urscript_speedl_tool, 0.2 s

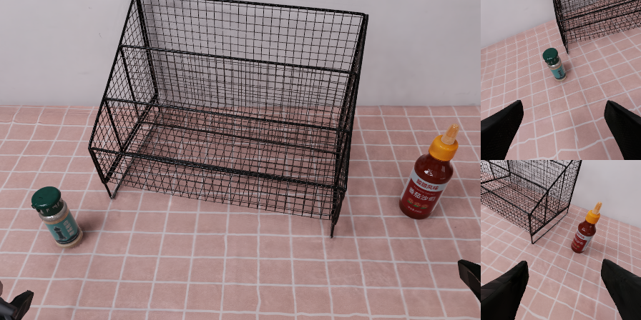R 244 331 190, -23 49 84, 92 -17 35, 80. L -260 357 175, 6 62 78, 93 25 -28, 91. Camera 510, -1 73 69, 100 2 0

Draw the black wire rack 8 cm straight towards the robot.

speedl(in_tool([0.066, -0.052, 0.065, 0.26, -0.22, -0.26]), a=5) # right
rq_move(68) # right
speedl(in_tool([0.045, -0.012, 0.031, -0.13, -0.26, 0.31]), a=5) # left
rq_move(27) # left
